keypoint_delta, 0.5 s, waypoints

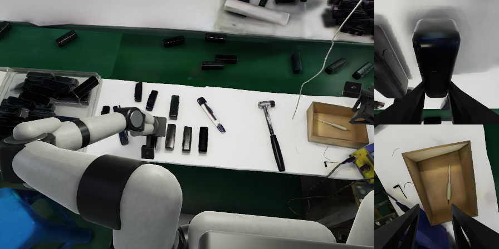R 534 723 392, -18 98 10, 42 -1 91, 45. L -119 850 408, 2 94 35, -100 0 8, 31. Camera 878, 0 90 45, 100 0 0

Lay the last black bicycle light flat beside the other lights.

R500500500499500496502500504 L501503501515498502488498504
